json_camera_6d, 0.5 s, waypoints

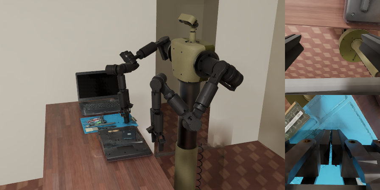R -101 165 1963, 10 95 30, -36 32 -88, 3. L 77 265 1560, 4 93 37, -34 -33 88, 78. Camera 852, 0 -94 -34
{"right": {"position": [-0.101, 0.165, 1.963], "rotation": [0.926, 0.020, -0.377, -0.364, 0.317, -0.876], "gripper": 0.003}, "left": {"position": [0.077, 0.265, 1.560], "rotation": [-0.941, 0.158, -0.300, -0.337, -0.332, 0.881], "gripper": 0.078}}

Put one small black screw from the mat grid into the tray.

{"right": {"position": [-0.100, 0.131, 1.966], "rotation": [0.925, 0.018, -0.379, -0.365, 0.319, -0.875], "gripper": 0.001}, "left": {"position": [0.076, 0.263, 1.561], "rotation": [-0.941, 0.158, -0.300, -0.337, -0.333, 0.881], "gripper": 0.078}}
